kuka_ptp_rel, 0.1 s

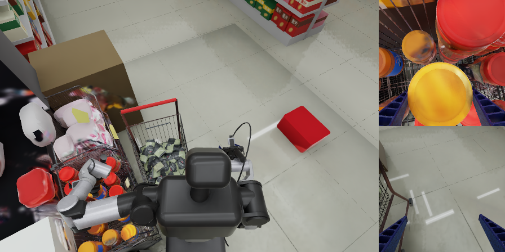R joints 2 -9 0 -120 -13 57 -94, 434 -231 211, 79 10 -60, 13 -99 1, 103. L joints 34 84 12 -109 56 77 -37, 142 612 237, -17 46 -87, 94 35 1, 85. Camera -167 39 1485, 51 -1 -86, -1 -100 0

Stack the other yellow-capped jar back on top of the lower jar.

L: PTP_REL {A1 4.17, A2 -2.29, A3 5.82, A4 -2.29, A5 0.27, A6 2.09, A7 1.65}
L: GRIP(74.4)
